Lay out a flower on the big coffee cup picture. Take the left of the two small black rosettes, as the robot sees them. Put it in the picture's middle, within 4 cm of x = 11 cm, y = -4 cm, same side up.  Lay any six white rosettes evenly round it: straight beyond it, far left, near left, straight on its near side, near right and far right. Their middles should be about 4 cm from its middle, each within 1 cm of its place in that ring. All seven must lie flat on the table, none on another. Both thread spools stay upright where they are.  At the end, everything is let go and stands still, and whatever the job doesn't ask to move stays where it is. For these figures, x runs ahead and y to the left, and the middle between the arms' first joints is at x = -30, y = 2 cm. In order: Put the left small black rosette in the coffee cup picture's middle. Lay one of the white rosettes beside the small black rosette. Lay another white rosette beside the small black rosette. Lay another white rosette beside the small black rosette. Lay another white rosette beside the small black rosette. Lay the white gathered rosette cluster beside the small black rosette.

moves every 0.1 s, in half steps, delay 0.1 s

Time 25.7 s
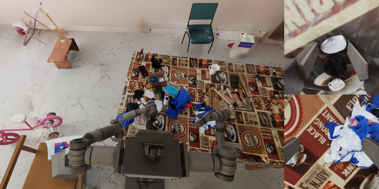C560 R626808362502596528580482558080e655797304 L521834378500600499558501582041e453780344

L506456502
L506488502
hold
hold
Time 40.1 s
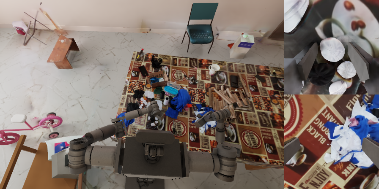C560 R626808362502596528580482558080e655797304 L540836379517599503576489437038e456777345

hold
hold
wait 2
L499484502
L500470504
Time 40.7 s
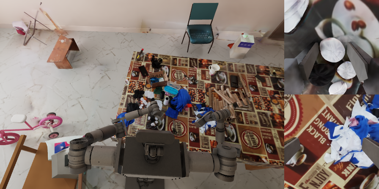C560 R626808362502596528580482558080e655797304 L539836379517599502577488437037e456777345

L503464503500500500505
L502462501500500500505
L501478503
L501494503
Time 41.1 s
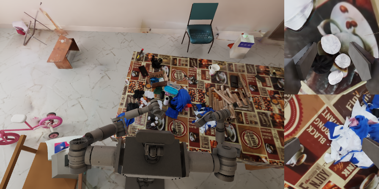C560 R626808362502596528580482558080e655797304 L539829379516599502576488437041e457775346

hold
hold
L484502517e494498504
L444512561501502509500e482490518
L399518607502504516500e472476532
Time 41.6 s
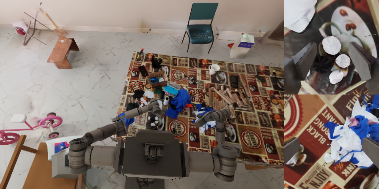C560 R626808362502596528580482558080e655797304 L538829382516599501576489436041e456774347

L364516629500502520500e460470540
L353508625499502519500e458466539
L372502600496502514500e463470532
L416498560497500507500e476480520
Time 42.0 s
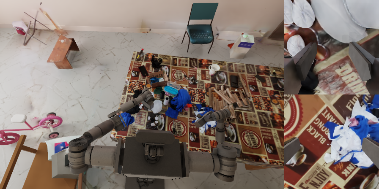C560 R626808362502596528580482558080e655797304 L511833406503600501573498432041e449769354

L467496523e490492509
L494500504
hold
hold
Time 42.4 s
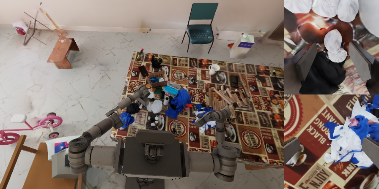C560 R626808362502596528580482558080e655797304 L503832411501600500574499432041e446767356

hold
L501510503499484502492
L502520505499468502492
L502520501500482500500
L499520497e484496508
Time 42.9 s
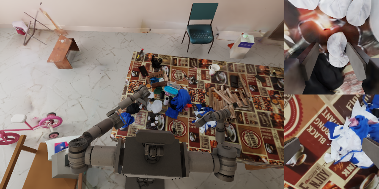C560 R626808362502596528580482558080e655797304 L502835413500600500582500443035e447766356

L498514499e481490514
L490506504
L497502503502500501481
L499502502500500500481
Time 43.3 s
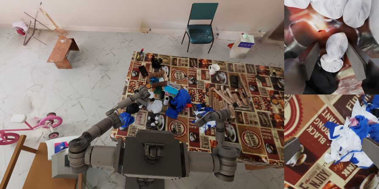C560 R626808362502596528580482558080e655797304 L503837412500600500582500443030e446766357

L498502499500500500492
L500500500500500500492
L500500500500500500492
L500490500
L500482500
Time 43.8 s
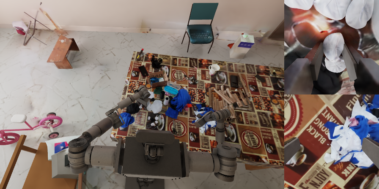C560 R626808362502596528580482558080e655797304 L503836412500600500582500443023e445765358

L502454501
L500432500
L500456504e491474516
L500488504e494484510
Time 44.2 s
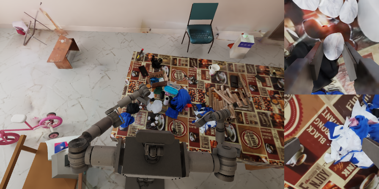C560 R626808362502596528580482558080e655797304 L503828411500600500582500443023e445763359

L496498505
hold
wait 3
L508506482499500502490e505510493
L531520431498502504490e516542472
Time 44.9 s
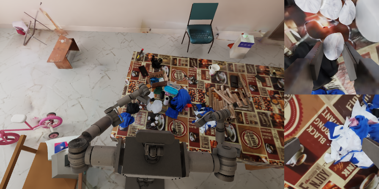C560 R626808362502596528580482558080e655797304 L503827412500600500582500443023e444763359

L558532372498506504490e527574446
L574532334497506501490e533592425
L573520325499504497490e535590415
L559504347499502493490e530574424
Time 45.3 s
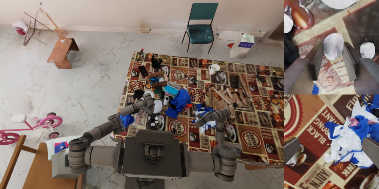C560 R626808362502596528580482558080e655797304 L515832381497600501582503443023e449777348

L536500398497500492504e518548447
L515500459e507520477
L504502491500500500490
hold
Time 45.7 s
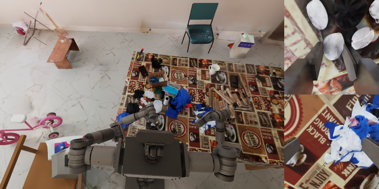C560 R626808362502596528580482558080e655797304 L519832368500600500582500443023e452785339

L500500500500500500504
L500498500500500500490
L500498500500500500493
L502500501500500500494
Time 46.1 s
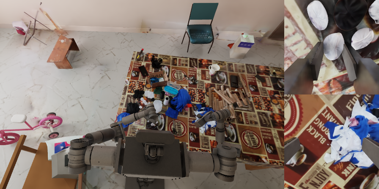C560 R626808362502596528580482558080e655797304 L519832368500600500582500443023e452785339

L501500498500500500493
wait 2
L500512500
L500522500500502500490
L498516499
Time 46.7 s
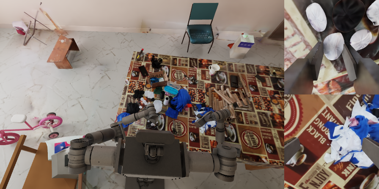C560 R626808362502596528580482558080e655797304 L520832368501600500582500442023e452785339

L498514499500500500504
L498518499
L498514499500500500490
L498508499
